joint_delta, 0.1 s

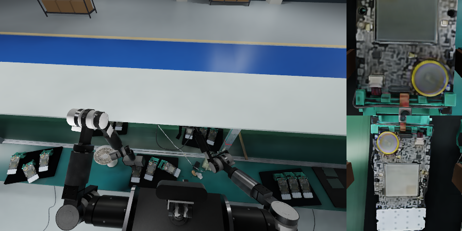R joints -38 115 73 -56 -24 90 34, 692 -85 103, 49 -17 -86, -18 -98 9, 74. L joints 149 -94 -92 -120 -33 -2 29, 323 318 51, -2 -2 -100, 1 100 -2, 74. Camera -65 22 1195, 63 4 -78, 7 -100 1

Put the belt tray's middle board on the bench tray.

L488495504498499488497500
